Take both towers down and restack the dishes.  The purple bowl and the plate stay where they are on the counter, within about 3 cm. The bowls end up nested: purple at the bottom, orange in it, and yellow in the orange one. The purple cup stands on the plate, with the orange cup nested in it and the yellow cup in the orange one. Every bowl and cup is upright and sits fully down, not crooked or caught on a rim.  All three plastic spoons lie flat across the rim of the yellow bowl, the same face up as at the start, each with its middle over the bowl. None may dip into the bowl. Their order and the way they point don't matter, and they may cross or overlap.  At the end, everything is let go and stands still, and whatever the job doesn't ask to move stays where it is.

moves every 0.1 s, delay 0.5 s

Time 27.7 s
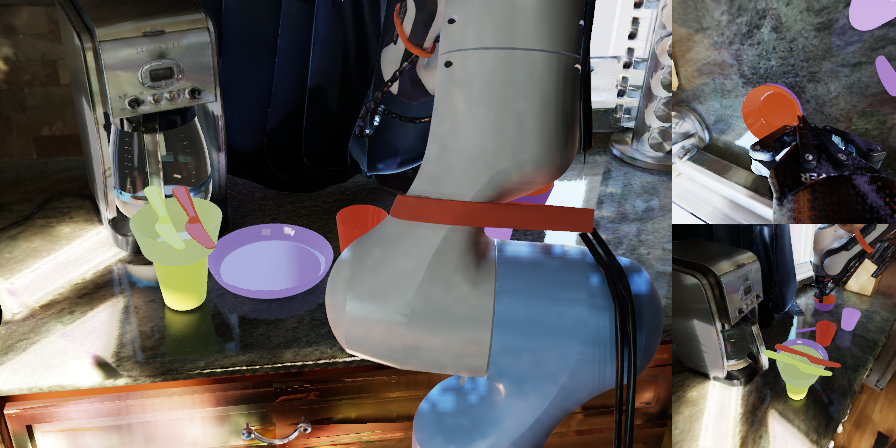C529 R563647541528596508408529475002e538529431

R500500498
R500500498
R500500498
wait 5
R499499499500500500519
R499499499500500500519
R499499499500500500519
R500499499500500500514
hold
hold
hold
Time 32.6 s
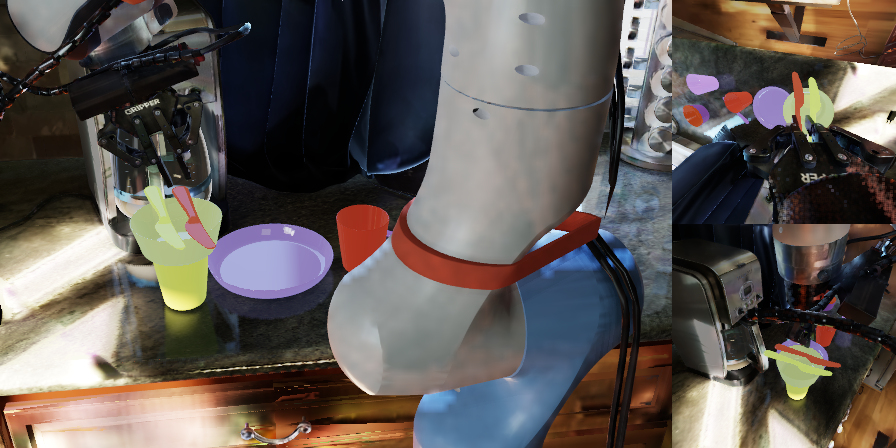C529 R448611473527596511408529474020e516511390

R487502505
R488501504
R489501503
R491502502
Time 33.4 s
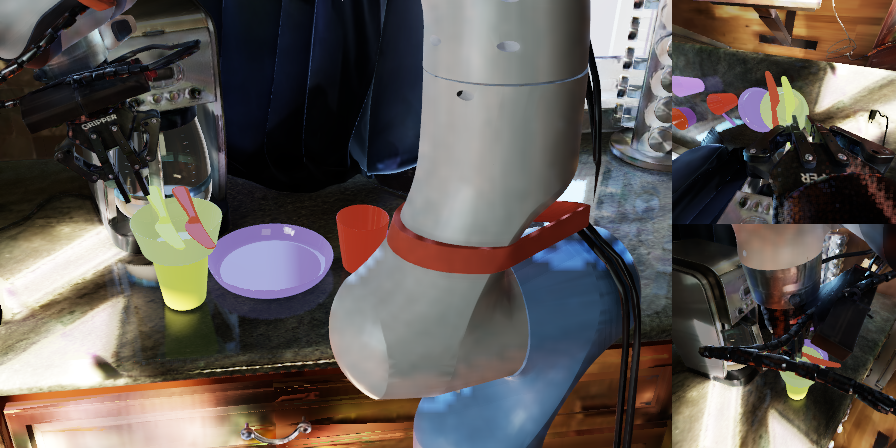C529 R437615471526596507407527474020e512514398

R502499499
R502499499
R502499499
R502499500
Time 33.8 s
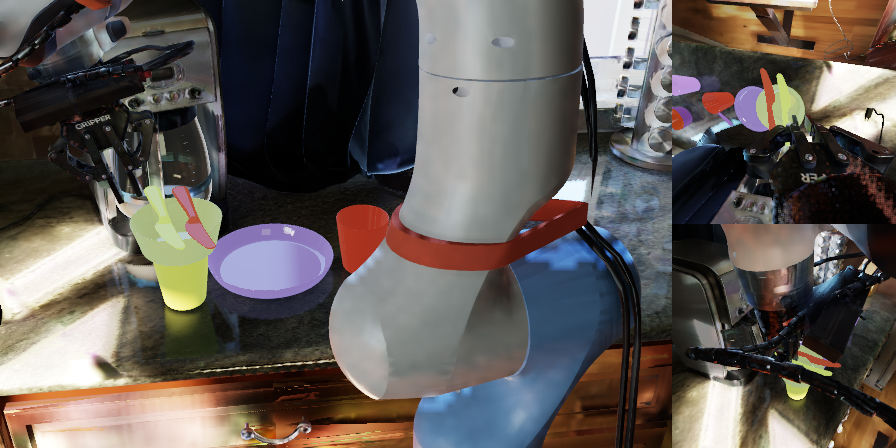C529 R435616472525597506407526474020e511515400

R502499500
R502499500
R502499500
R502499500
R502499500
R502499499
R502499499
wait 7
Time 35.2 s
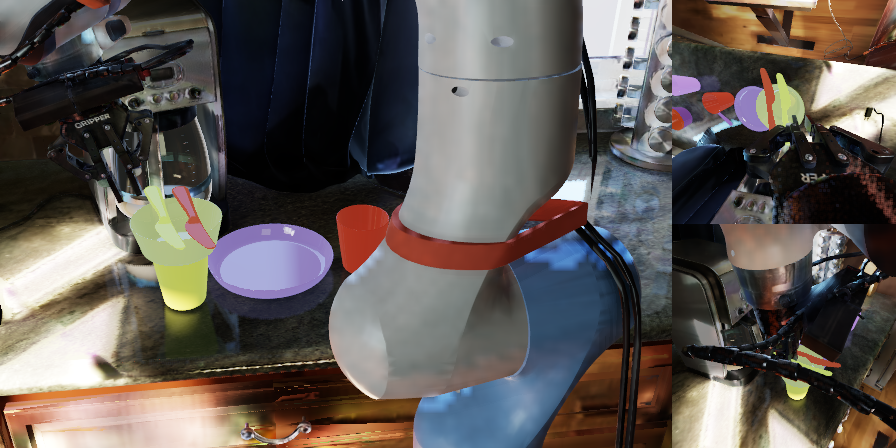C529 R435616472525597506407526474020e511515400

hold
hold
R498507501
R498514500
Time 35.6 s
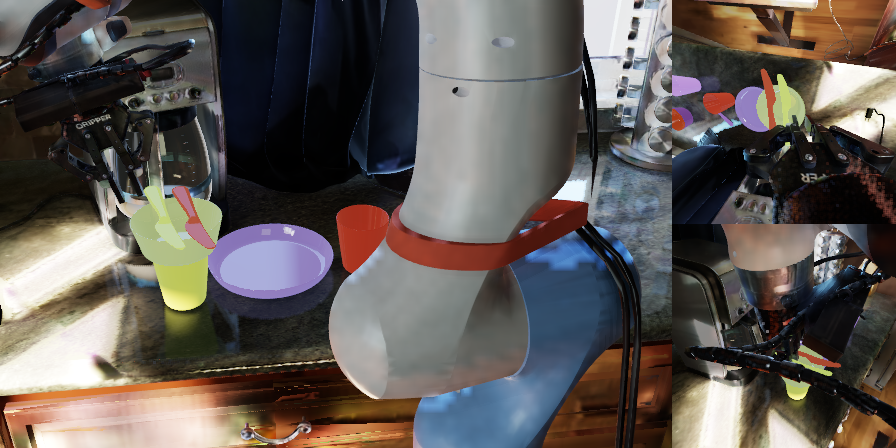C529 R435616472525597506407526474020e511515400

R498521501
R496525502
R495525503
R494523504
R493520505
R493518505
R493518505
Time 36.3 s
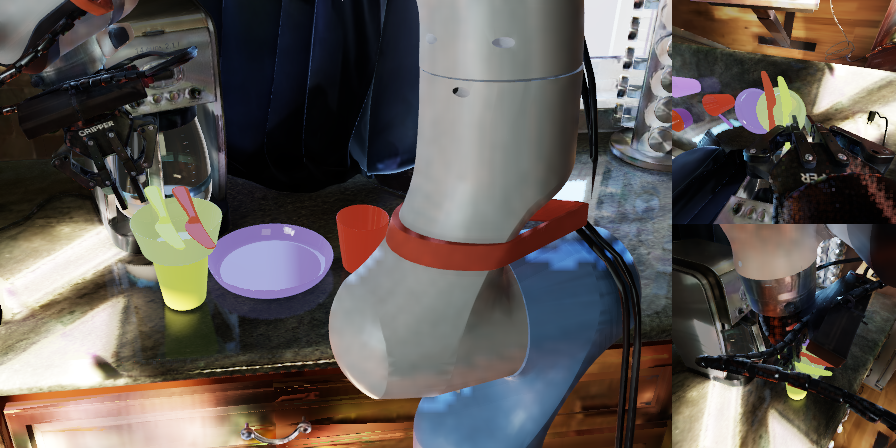C529 R436618471526596506407527474020e511515400

R493518505
R493515505
R494512505
R494509505
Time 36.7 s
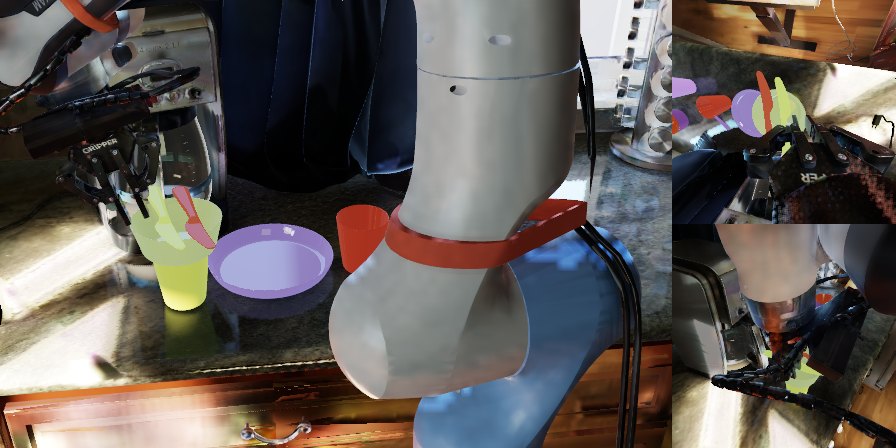C529 R436623470526596506407527474020e510515401

R494508505
R494507505
R494507505
R495506505
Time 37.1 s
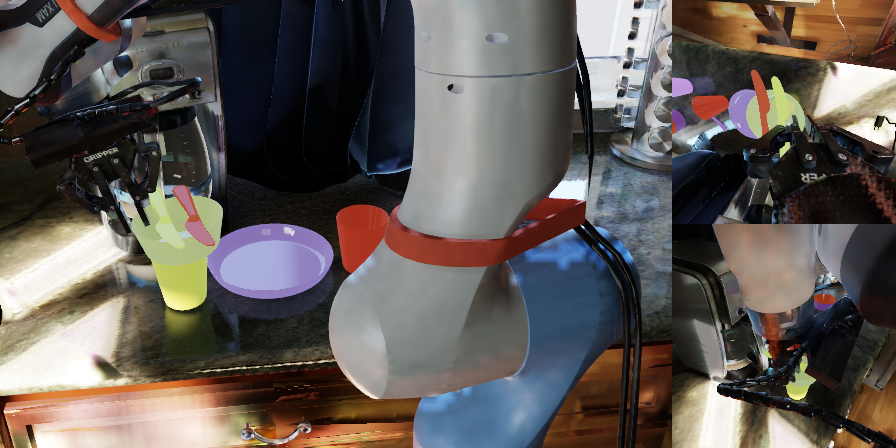C529 R436626470526596506407527474020e510516402

R496504504
R497502502
R497499501
R497498500
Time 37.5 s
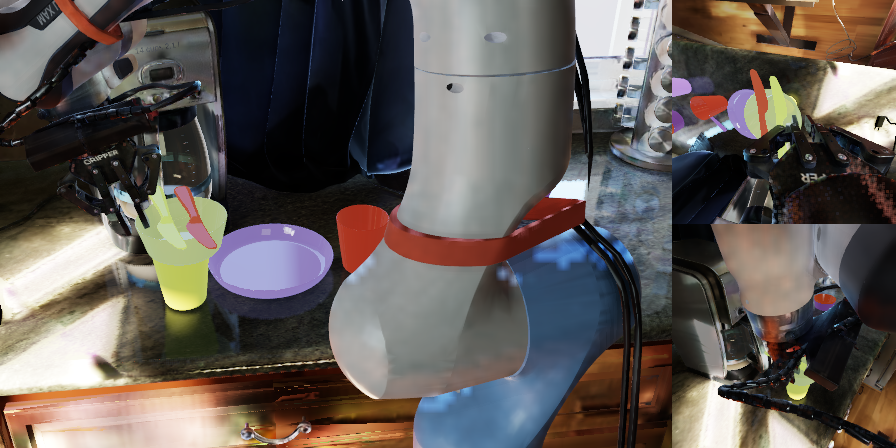C529 R436627471526596506407526474020e510516403

R497497500
R498498500
hold
hold
